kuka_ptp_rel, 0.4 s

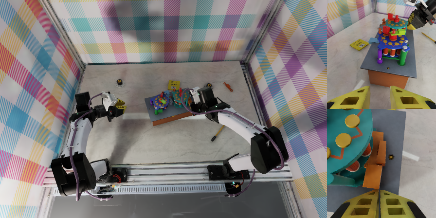R joints 26 79 49 -18 1 1, 336 -149 120, 59 26 -76, 42 -91 1, 0. L joints 12 67 44 -25 67 46, 288 209 212, 44 -84 -31, -88 -47 1, 20. Camera -162 21 959, 49 -1 -87, -2 -100 -1

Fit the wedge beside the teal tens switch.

R: PTP_REL {A1 -2.80, A2 1.98, A3 0.82, A4 1.43, A5 -5.58, A6 -5.63}
L: GRIP(19.2)
